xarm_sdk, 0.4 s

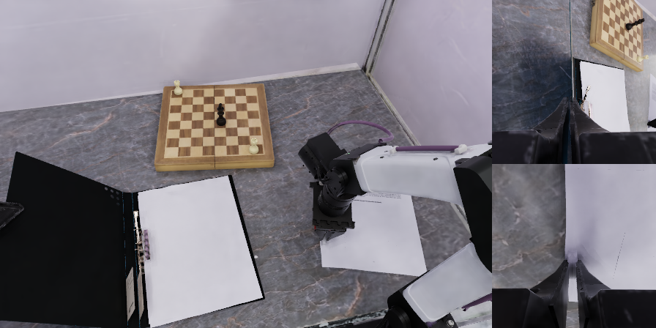R 224 -240 16, 24 -9 -97, -31 -95 1, 8. L 301 316 180, 85 -33 -40, 0 -76 65, 2. Camera -116 14 717, 62 -15 -77, -22 -98 1
right.set_servo_cartesian([223.9, -240.1, 15.5, 179.4, -14.6, -17.7])
right.set_gripper_position(79)
left.set_servo_cartesian([301.4, 316.1, 179.6, 121.5, -40.5, 46.9])
left.set_gripper_position(15)

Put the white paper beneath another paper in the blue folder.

right.set_servo_cartesian([209.6, -237.4, 35.8, 178.0, -12.5, -18.5])
right.set_gripper_position(0)
left.set_servo_cartesian([301.3, 316.2, 179.6, 121.5, -40.5, 46.9])
left.set_gripper_position(0)
